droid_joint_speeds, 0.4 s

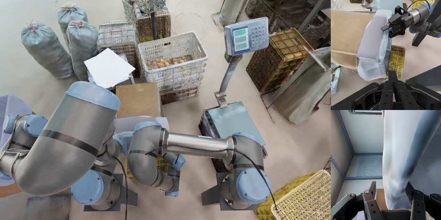R joints -8 -178 -112 108 57 92, 342 176 678, 65 76 -3, -4 -1 -100, 57. L joints -17 -79 -139 -86 72 151, 253 408 852, 15 -59 -79, -96 -28 3, 2. Camera -81 3 1733, 47 1 -88, -1 -100 -2

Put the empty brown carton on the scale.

[0.00, 0.00, 0.00, 0.01, 0.01, 0.01, 0.82, 0.00, 0.00, 0.00, 0.00, 0.00, 0.00, 0.98]
